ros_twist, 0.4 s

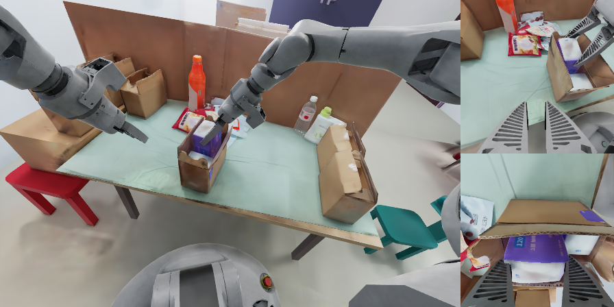R 581 -84 176, 24 46 -85, -88 48 1, 103. L 506 137 236, 41 -33 -85, -62 -78 0, 34. Base. Head -15 45. Camera 45 11 603, 68 -24 -69, -22 -97 12

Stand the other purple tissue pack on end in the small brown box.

right_twist: {linear: {x: -0.001, y: 0.001, z: -0.061}, angular: {x: 0.00, y: 0.00, z: 0.00}}
right_gripper: {position: 0.065}
left_twist: {linear: {x: 0.000, y: 0.000, z: 0.000}, angular: {x: 0.00, y: 0.00, z: 0.00}}
left_gripper: {position: 0.034}
cmd_vel: {linear: {x: 0.000, y: 0.000}, angular: {z: 0.000}}
head: {pan: 0.00, tilt: 0.00}
